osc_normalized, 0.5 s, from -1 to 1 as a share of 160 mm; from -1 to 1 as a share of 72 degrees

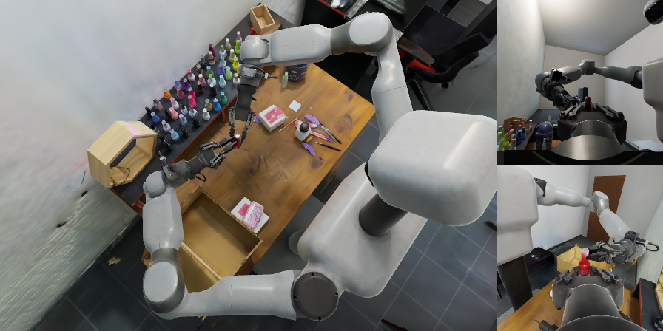R 431 -10 380, -43 82 -37, 86 50 12, 28. L 433 -9 417, -33 -92 20, -94 34 5, 16. Camera 172 245 1330, 18 -22 -96, -77 -63 0

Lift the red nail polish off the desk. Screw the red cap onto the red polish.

[-0.004, -0.009, 0.009, 0.001, 0.002, -0.005, 0.69, -0.004, -0.001, -0.004, 0.001, -0.003, 0.003, 0.40]
